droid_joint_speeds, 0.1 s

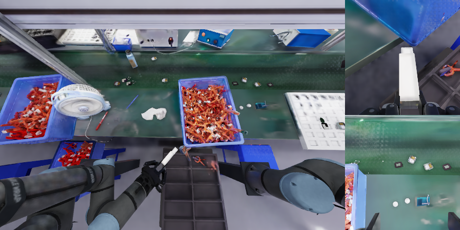R joints -72 -53 -112 -78 81 15, 371 -537 437, 49 -1 -87, 1 -100 2, 88. L joints -167 -109 -153 30 113 -29, 67 56 58, 50 -47 -73, -66 -75 3, 26. Camera 117 2 648, 37 1 -93, 2 -100 -1

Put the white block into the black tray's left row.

[0.00, 0.00, 0.00, 0.00, 0.00, 0.00, 0.00, -0.16, -0.68, 0.17, 0.63, -0.26, 0.34, 1.00]
